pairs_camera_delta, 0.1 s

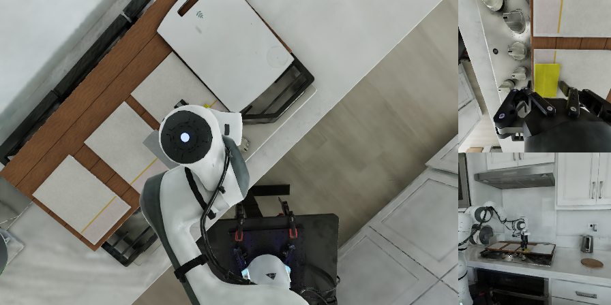R -70 -76 681, -4 -15 99, -69 -71 -14, 73. Camera 759, 4 16 -99

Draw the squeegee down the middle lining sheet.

position x=-1 y=-4 z=+2 rotation rx=+0.0 ry=-0.1 rz=+0.0 grip=-1
